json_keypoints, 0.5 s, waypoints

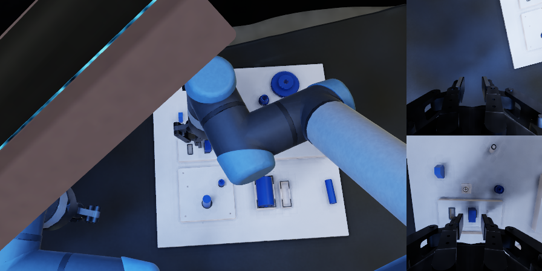R 505 -44 63, 0 0 -100, -23 -97 0, 27. L 407 226 198, 9 -4 -100, -46 -89 0, 27. Camera 186 61 1058, 31 -9 -94, -29 -96 0
{"right": {"points": [505.2, -44.4, 183.4, 510.3, -20.9, 63.5, 499.6, -66.8, 63.3]}, "left": {"points": [396.2, 230.8, 317.6, 396.2, 204.9, 198.1, 417.6, 246.3, 198.2]}}

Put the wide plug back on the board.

{"right": {"points": [505.3, -43.6, 158.1, 510.3, -20.0, 38.1, 500.0, -66.2, 38.0]}, "left": {"points": [396.3, 230.7, 317.6, 396.2, 204.8, 198.1, 417.7, 246.4, 198.2]}}
